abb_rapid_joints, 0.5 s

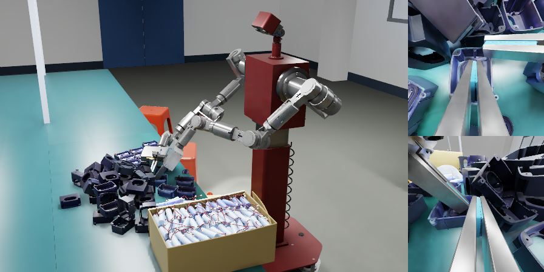R joints 147 -104 53 -4 -45 49 -127, 576 -15 44, 45 87 -22, 89 -46 1, 0. L joints -126 -112 151 -56 4 68 -49, 558 17 35, 55 -16 -82, -29 -96 -1, 0. Camera 943 1681 840, -32 -88 -34, -94 34 0
T_ROB_R: MoveAbsJ [146.8,-104.3,52.7,-4.4,-44.9,48.8,-127.2], vmax, fine, tool0;
T_ROB_R: g_MoveTo 0.0;
T_ROB_L: MoveAbsJ [-126.5,-111.8,151.3,-55.6,3.9,67.7,-49.3], vmax, fine, tool0;
T_ROB_L: g_MoveTo 0.0;

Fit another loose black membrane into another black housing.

T_ROB_R: MoveAbsJ [146.8,-104.3,52.5,-4.7,-44.4,49.0,-127.2], vmax, fine, tool0;
T_ROB_L: MoveAbsJ [-126.2,-112.1,151.5,-55.6,4.3,67.6,-49.8], vmax, fine, tool0;
